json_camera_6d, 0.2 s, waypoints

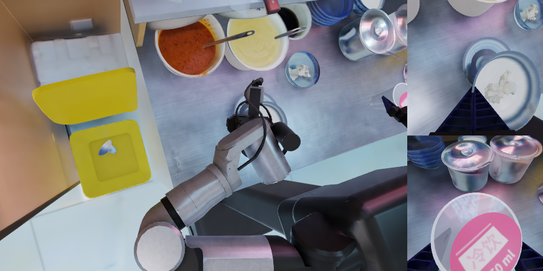R 699 -137 1001, -19 -75 63, 96 0 28, 85. L 129 -47 806, 5 -31 95, 100 9 -3, 3. Camera 887, 29 -7 -96
{"right": {"position": [0.699, -0.137, 1.001], "rotation": [0.217, -0.661, -0.719, 0.959, 0.004, 0.285], "gripper": 0.085}, "left": {"position": [0.129, -0.047, 0.806], "rotation": [0.074, -0.945, -0.318, 0.996, 0.087, -0.025], "gripper": 0.003}}

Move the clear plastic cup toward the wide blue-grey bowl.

{"right": {"position": [0.699, -0.137, 0.999], "rotation": [0.216, -0.662, -0.718, 0.958, 0.002, 0.287], "gripper": 0.083}, "left": {"position": [0.124, -0.048, 0.803], "rotation": [0.071, -0.944, -0.321, 0.996, 0.085, -0.028], "gripper": 0.000}}
